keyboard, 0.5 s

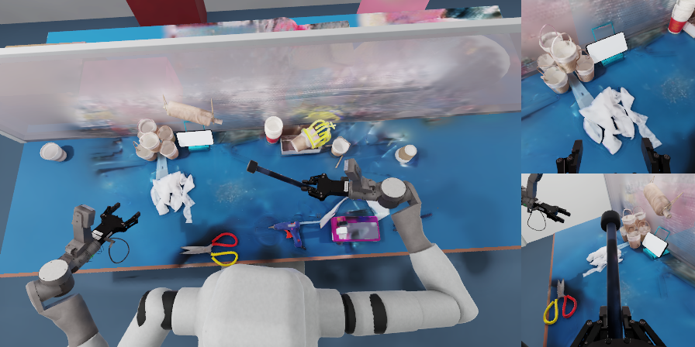R 129 848 206, -95 27 15, 22 26 94, 17. L -462 865 127, 31 60 74, 92 1 -39, 70. Camera 1119, -2 96 28, 100 2 0

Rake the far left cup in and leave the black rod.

R> x17 L> d15 w46 i9 e6 j5
